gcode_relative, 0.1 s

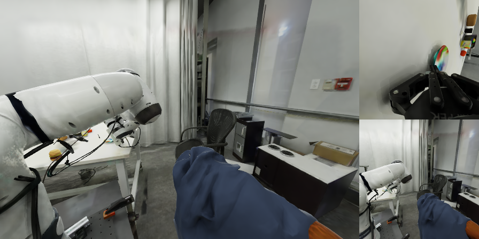R 683 -250 17, 72 37 -59, 52 27 81, 4. Camera -322 -164 413, 77 -58 -26, -60 -80 -2

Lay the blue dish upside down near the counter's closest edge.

G91 G1 X-0.8 Y0.1 Z2.5 A0.1 B-0.3 C0.6 S0.1
